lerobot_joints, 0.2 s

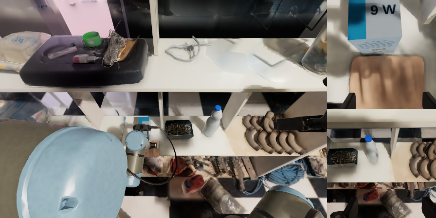R joints -52 -35 -113 -100 74 34, 264 -342 523, 47 -2 -88, 1 -100 2, 88. L joints -97 -106 -148 2 93 -7, 386 110 83, 34 0 -94, 0 -100 0, 88. Camera 58 3 868, 60 1 -80, 1 -100 0
{"right_j1.pos": -52.1, "right_j2.pos": -34.8, "right_j3.pos": -113.3, "right_j4.pos": -100.4, "right_j5.pos": 73.7, "right_j6.pos": 33.8, "right_grip.pos": 100, "left_j1.pos": -97.2, "left_j2.pos": -106.1, "left_j3.pos": -148.2, "left_j4.pos": 2.5, "left_j5.pos": 93.0, "left_j6.pos": -6.9, "left_grip.pos": 100}

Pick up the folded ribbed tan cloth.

{"right_j1.pos": -52.1, "right_j2.pos": -34.8, "right_j3.pos": -113.3, "right_j4.pos": -100.4, "right_j5.pos": 73.7, "right_j6.pos": 33.8, "right_grip.pos": 100, "left_j1.pos": -97.3, "left_j2.pos": -108.2, "left_j3.pos": -147.5, "left_j4.pos": 3.9, "left_j5.pos": 93.0, "left_j6.pos": -7.0, "left_grip.pos": 66}
